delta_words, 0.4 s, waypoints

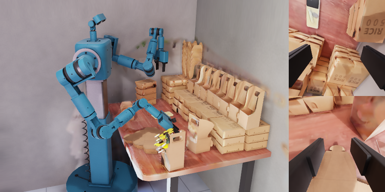R 213 822 1594, 74 67 4, 4 1 -100, 40. L 130 561 2176, 0 100 0, -58 0 81, 72. Camera 896, 0 34 94, 100 0 0

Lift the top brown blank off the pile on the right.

R right 7 down 5 near 1 close 2 L tipaway 0
